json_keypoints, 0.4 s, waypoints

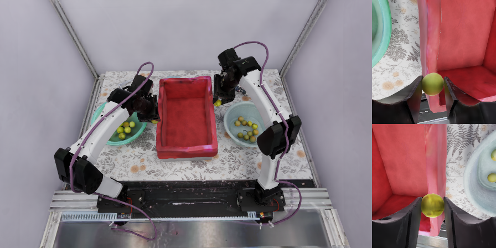R 368 -122 240, 32 20 -93, -2 -98 -22, 34. L 293 152 219, 43 -21 -88, 1 -97 23, 31. Camera -167 17 956, 50 0 -86, -1 -100 -1
{"right": {"points": [329.8, -146.6, 350.9, 368.9, -96.4, 245.7, 367.8, -148.6, 234.0]}, "left": {"points": [241.2, 176.5, 325.0, 293.1, 127.2, 225.4, 292.6, 176.6, 213.6]}}

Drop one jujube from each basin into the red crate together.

{"right": {"points": [338.3, -69.5, 314.7, 370.8, -9.3, 214.2, 370.6, -46.6, 199.7]}, "left": {"points": [205.0, 93.5, 292.4, 277.6, 42.4, 209.3, 276.8, 80.1, 195.1]}}
